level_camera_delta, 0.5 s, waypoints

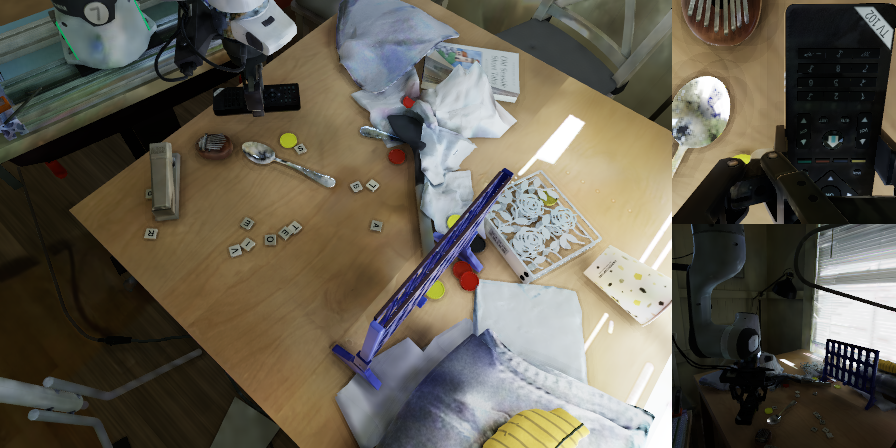R -137 624 585, -1 100 0, -12 0 99, 55. Camera 676, 2 89 46, 100 -2 0

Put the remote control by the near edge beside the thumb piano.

R502528514499505499459
